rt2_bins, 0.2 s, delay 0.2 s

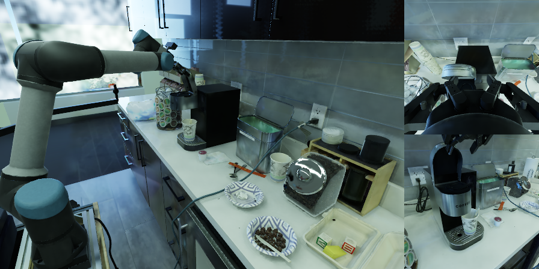R 660 449 417, 77 -1 -63, -1 -100 0, 75. Camera 154 -648 599, 45 80 -41, 87 -49 0

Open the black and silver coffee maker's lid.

0 128 128 128 128 128 128 32
